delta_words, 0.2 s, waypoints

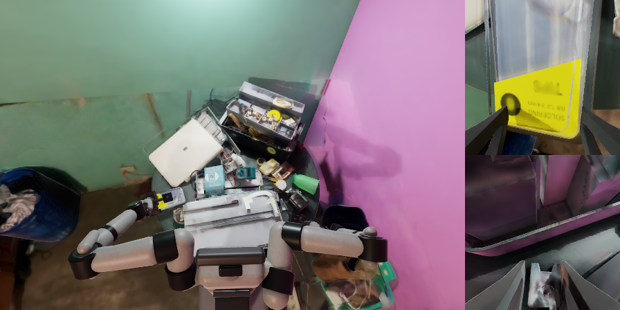R 269 1235 357, -64 74 20, 29 0 96, 32. L -382 1184 463, 4 93 37, 32 33 -89, 63. Camera 1247, -1 85 53, 100 1 0

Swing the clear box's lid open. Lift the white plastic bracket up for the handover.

R left 2 away 2 tipaway 0 open 1 L open 1
